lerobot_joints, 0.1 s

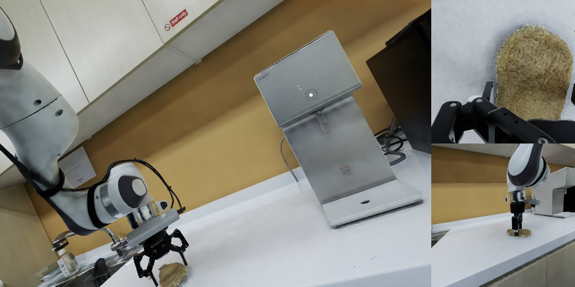R joints 12 16 9 -128 -3 145 -23, 514 193 10, 0 1 -100, -71 70 0, 88. Camera 38 -295 271, 93 37 3, 34 -83 -45
{"j1.pos": 11.8, "j2.pos": 16.2, "j3.pos": 8.7, "j4.pos": -128.0, "j5.pos": -3.1, "j6.pos": 144.7, "j7.pos": -23.1, "grip.pos": 100}

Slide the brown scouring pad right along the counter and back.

{"j1.pos": 11.8, "j2.pos": 16.3, "j3.pos": 8.6, "j4.pos": -127.6, "j5.pos": -3.2, "j6.pos": 144.2, "j7.pos": -23.1, "grip.pos": 100}
